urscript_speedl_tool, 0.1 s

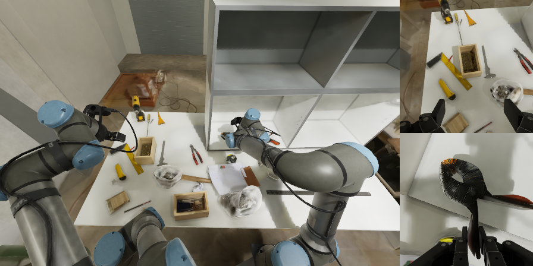R 257 855 726, -10 97 21, 92 1 40, 19. L -377 548 475, 1 87 49, 100 2 -5, 88. Camera 966, 1 73 69, 100 -1 0

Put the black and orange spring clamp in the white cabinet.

speedl(in_tool([0.322, 0.091, 0.158, 0.12, 0.23, -0.52]), a=5) # right
rq_move(255) # right
speedl(in_tool([0.000, 0.000, 0.000, 0.00, 0.00, 0.00]), a=5) # left
rq_move(0) # left
